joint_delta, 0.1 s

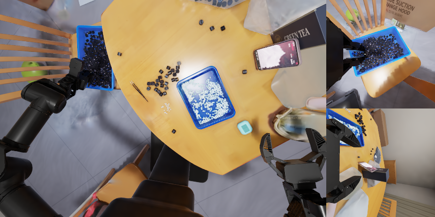R joints 25 -9 -47 -160 -25 63 38, 366 -338 199, 92 25 -31, 26 -97 -1, 94. L joints -77 62 -109 -77 75 44 3, 457 488 -141, 24 13 -96, -41 -88 -23, 15. Camera 501 -91 695, -23 19 -96, 4 -98 -20

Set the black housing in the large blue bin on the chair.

L556443491596496445469497
